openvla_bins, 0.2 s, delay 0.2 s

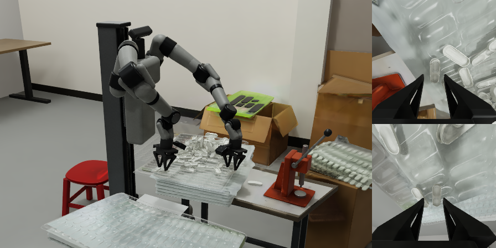R -102 189 1741, -15 96 25, 68 28 -67, 41. L 208 193 1776, -11 96 25, -68 -25 69, 44. Camera 899, 0 -94 -34

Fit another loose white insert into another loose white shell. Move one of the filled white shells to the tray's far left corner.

127 128 128 128 128 128 120 128 128 128 128 128 128 127
